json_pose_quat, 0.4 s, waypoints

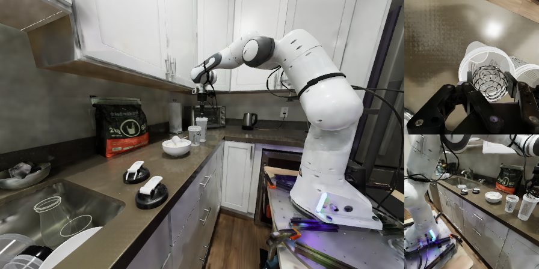R 599 -391 200, -2 1 -100, -34 94 2, 51. Camera 236 522 284, 36 -90 -23, -93 -37 1
{"arm": {"position": [0.599, -0.391, 0.200], "rotation": [0.007, 0.174, -0.985, -0.007], "gripper": 0.051}}

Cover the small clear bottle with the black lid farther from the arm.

{"arm": {"position": [0.599, -0.390, 0.196], "rotation": [0.004, 0.174, -0.985, -0.001], "gripper": 0.070}}
